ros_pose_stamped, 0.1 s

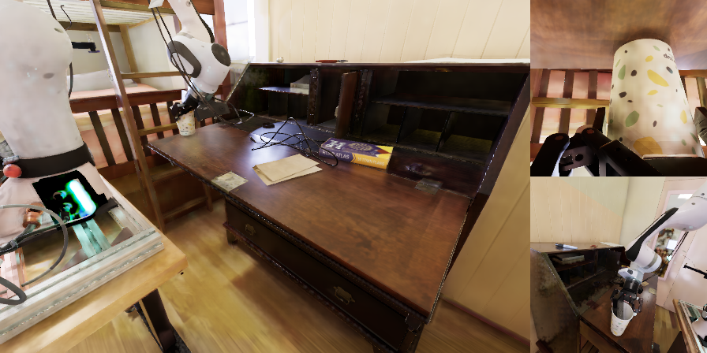R 434 223 66, -2 76 -65, -100 -4 -1, 77. Camera -32 -633 276, 65 59 -47, 66 -75 -2
pose: {position: {x: 0.4344, y: 0.2234, z: 0.0660}, orientation: {x: -0.654, y: 0.628, z: 0.301, w: 0.294}}
gripper: {position: 0.0773}

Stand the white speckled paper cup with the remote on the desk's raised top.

pose: {position: {x: 0.4340, y: 0.2233, z: 0.1011}, orientation: {x: -0.653, y: 0.629, z: 0.301, w: 0.294}}
gripper: {position: 0.0781}
